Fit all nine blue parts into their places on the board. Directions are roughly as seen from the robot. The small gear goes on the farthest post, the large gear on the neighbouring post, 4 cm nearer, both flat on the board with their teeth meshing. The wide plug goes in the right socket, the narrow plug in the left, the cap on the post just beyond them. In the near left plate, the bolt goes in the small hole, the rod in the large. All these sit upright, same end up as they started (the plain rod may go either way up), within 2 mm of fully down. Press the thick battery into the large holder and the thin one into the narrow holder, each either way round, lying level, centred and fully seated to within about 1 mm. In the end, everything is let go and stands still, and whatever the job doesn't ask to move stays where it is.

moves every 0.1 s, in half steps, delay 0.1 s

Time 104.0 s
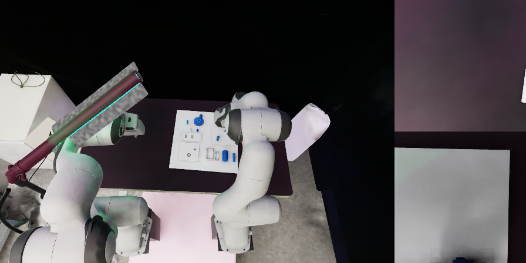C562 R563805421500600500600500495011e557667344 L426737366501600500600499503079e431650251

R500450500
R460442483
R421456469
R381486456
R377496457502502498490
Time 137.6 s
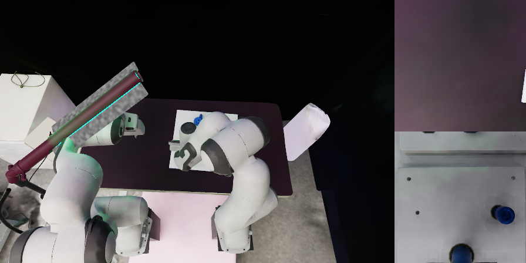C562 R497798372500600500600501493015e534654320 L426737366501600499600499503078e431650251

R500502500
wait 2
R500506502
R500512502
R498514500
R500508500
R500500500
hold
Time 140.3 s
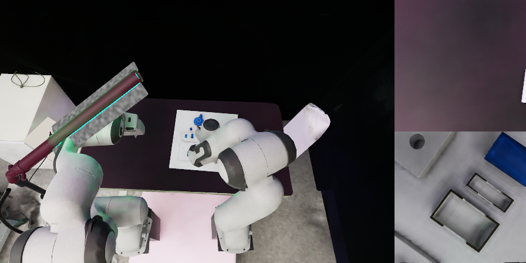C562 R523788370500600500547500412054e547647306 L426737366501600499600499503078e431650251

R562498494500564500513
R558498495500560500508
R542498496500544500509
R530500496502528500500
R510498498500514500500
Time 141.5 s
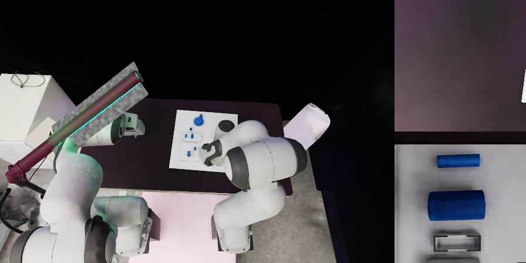C562 R539788369500600500492500400069e551646305 L426737366501600500600499503078e431650251

R552556504502496500500
R552558506502494500500
R532550506
R513540506
R501520504
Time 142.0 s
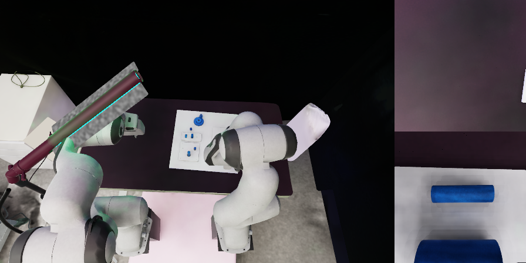C562 R548800369500600500495500400069e550651319 L426737366501600500600499503078e431650251

R500508502
hold
hold
R502500500500500500460
R500500500500500500460
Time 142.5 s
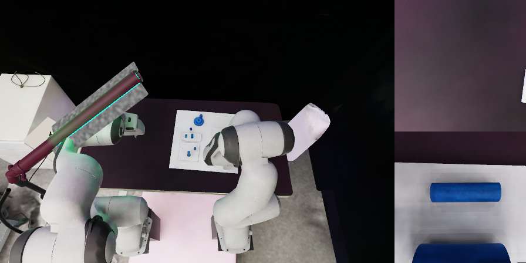C562 R548802370500600500495500400063e549652322 L426737366501600500600499503078e431650251

R500500500500500500460
R500500500500500500460
R500500500500500500460
hold
R500476500
R500450500
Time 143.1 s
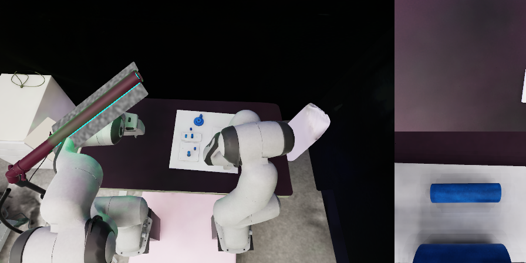C562 R548802370500600500495500400058e549652320 L426737366501600500600499503078e431650251

R464434503
R430438505500502500490
R400472511500504498490
R395494514498506498490
R431522511
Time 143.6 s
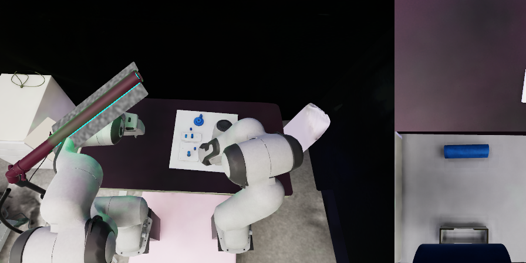C562 R534790371500600501494501400058e549647307 L426737366501600500600499503078e431650251

R467536508
R501526504
R500508502
R496496503
hold
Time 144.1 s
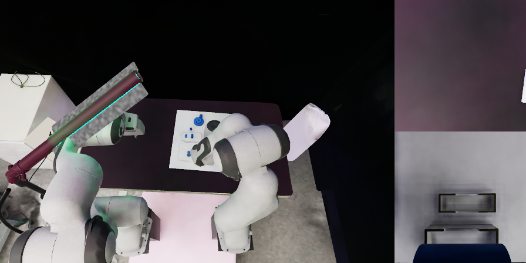C562 R527794373500600500493500400058e544649314 L426737366501600500600499503078e431650251

hold
hold
R502504502
R502508502
R502512502
R500514500
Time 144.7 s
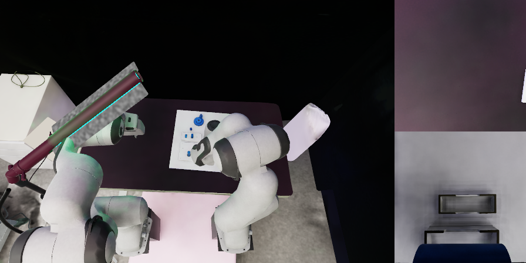C562 R527795373500600500492500400058e544650315 L426737366501600500600499503078e431650251

R500512500
R500510500
R500506502
R498504502e484504501
R500502502e484502499
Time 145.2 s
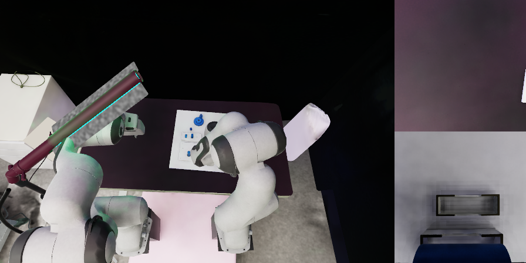C562 R527798373500600500492500400058e543651317 L426737366501600500600499503078e431650251

R498502500
R500508500
R505514503
R498512500
R496510501
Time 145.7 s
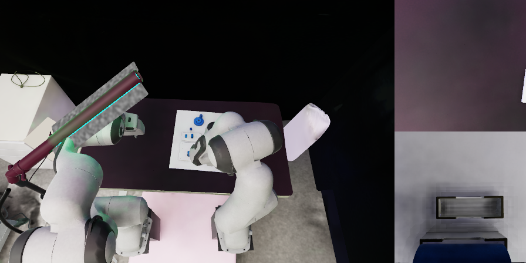C562 R527799373500600500492500400058e540652319 L426737366501600500600499503078e431650251

R498510500
R500510500
R500512500
R500510498
R500508500
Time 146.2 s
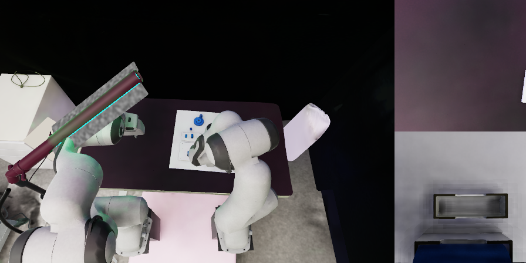C562 R527802373500600500492500400058e539653321 L426737366501600500600499503078e431650251

R500504500e486504501
Re485502499
hold
hold
R500502500500498500514
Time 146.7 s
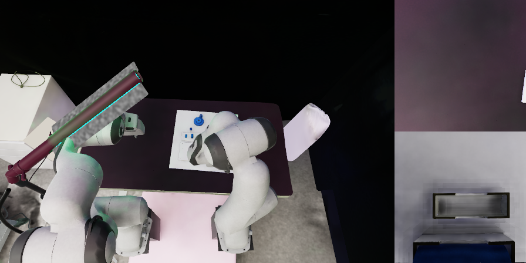C562 R527802373500600500492500400058e538654321 L426737366501600500600499503078e431650251

R500500500500500500508
R500498500500500500508
R500494500
R498470500
R498448498
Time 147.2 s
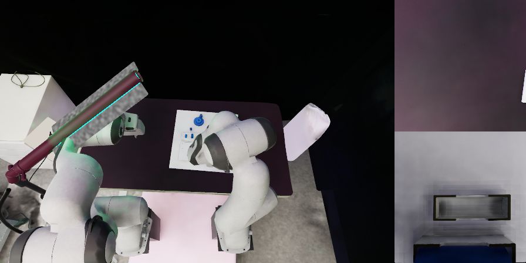C562 R527802373500600500493500400065e539653320 L426737366501600500600499503078e431650251

R535442489
R573456480
R606480477
R600490481
R573498486500498500495
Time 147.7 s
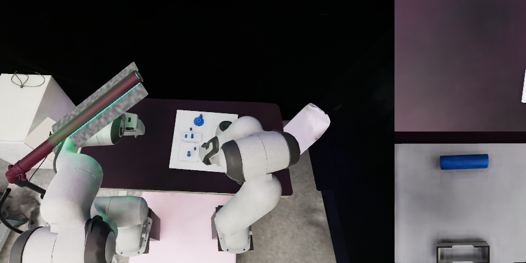C562 R542792370500600500492500400065e549647309 L426737366501600500600499503078e431650251

R549498490502498500495
R515498495
R503498495500500502505
R496498499
R496498499
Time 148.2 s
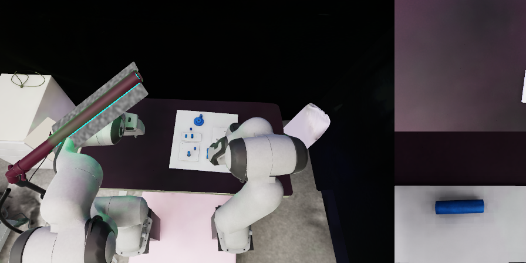C562 R552792369500600500493500400058e553647308 L426737366501600500600499503078e431650251

R496498501
R496498499
hold
hold
hold
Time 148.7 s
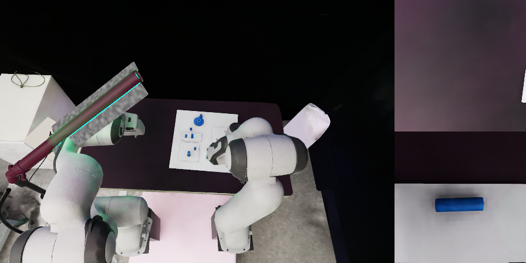C562 R551792369500600500493500400058e553647309 L426737366501600500600499503078e431650251

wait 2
R518516500
R535532499500498500500
R551550500502496500500
R552552504502494500500
R533546504
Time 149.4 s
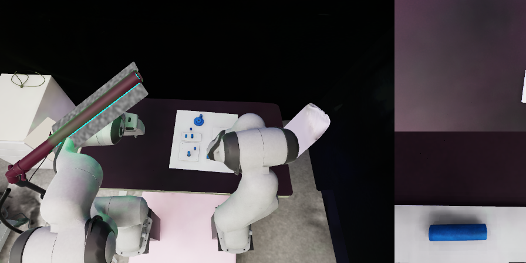C562 R558799368500600500495500400058e549650316 L426737366501600500600499503078e431650251

R515538505
R496520503
R498508502
hold
hold
